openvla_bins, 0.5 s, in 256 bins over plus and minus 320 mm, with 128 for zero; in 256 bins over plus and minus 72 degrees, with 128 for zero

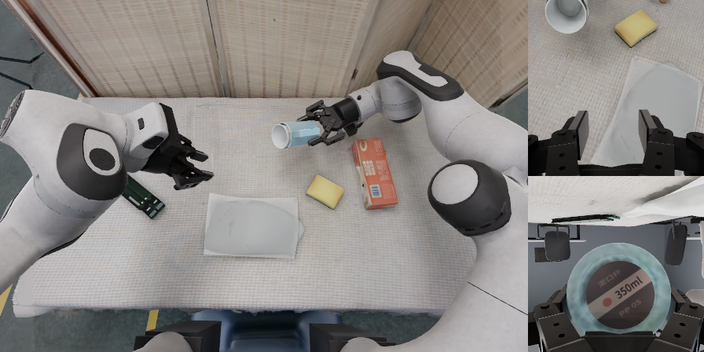R 123 -130 830, -90 44 -3, 42 83 -37, 66. L -135 -22 621, 56 17 81, 34 85 -41, 40. Camera 852, 0 -40 -92

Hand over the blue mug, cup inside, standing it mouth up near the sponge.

125 131 121 126 124 128 79 159 106 147 133 150 95 119
